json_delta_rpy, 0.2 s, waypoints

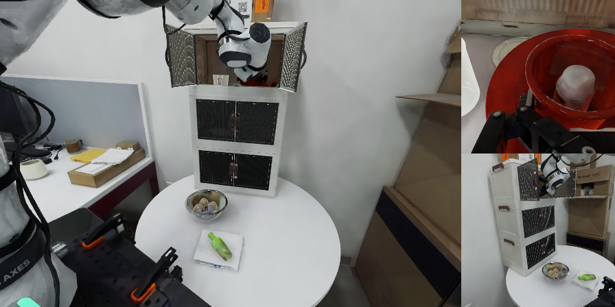R 910 39 588, 76 43 -48, 49 -87 0, 80. Camera 15 -368 625, 80 46 -39, 50 -86 2

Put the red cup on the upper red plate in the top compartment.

{"arm": {"position": {"x": 1.1, "y": 0.0, "z": 0.9}, "rotation": {"roll": 0.2, "pitch": -0.1, "yaw": 0.4}, "grip": 0.45}}
